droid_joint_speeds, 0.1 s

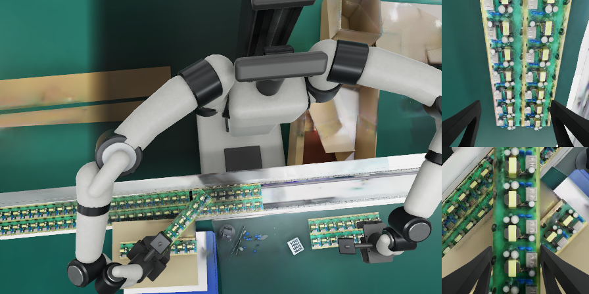R joints -89 53 -103 -50 46 -64 -95, 412 -326 113, -32 35 -88, 73 68 0, 46. L joints -96 60 -96 -96 17 21 -64, 459 284 78, 2 2 -100, -100 1 -2, 67. Torso joints 394. Base. Camera 270 -138 919, -16 2 -99, 9 100 0

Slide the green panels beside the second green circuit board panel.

[0.00, 0.00, 0.00, 0.00, 0.00, 0.00, 0.00, 1.00, 0.00, 0.00, 0.00, -0.01, 0.02, 0.00, -0.02, 0.25, 0.000, 0.000, 0.000, 0.00]
